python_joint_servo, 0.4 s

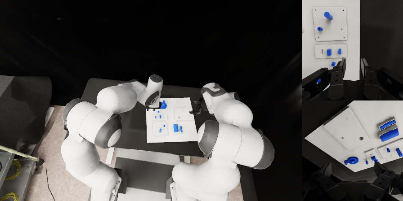R joints -23 2 8 -140 53 135 15, 498 -283 178, 24 52 -82, -91 42 1, 85. L joints -21 10 -6 -128 4 134 96, 464 13 158, -5 7 -100, -14 99 7, 31. Camera -81 -23 1156, 53 4 -85, 10 -100 2
right.servo_j([-0.400, 0.041, 0.148, -2.435, 0.918, 2.358, 0.260])
right.gripper.move(0.085)
left.servo_j([-0.372, 0.172, -0.109, -2.241, 0.073, 2.335, 1.682])
left.gripper.move(0.031)

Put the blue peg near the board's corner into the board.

left.servo_j([-0.372, 0.187, -0.109, -2.225, 0.074, 2.332, 1.678])
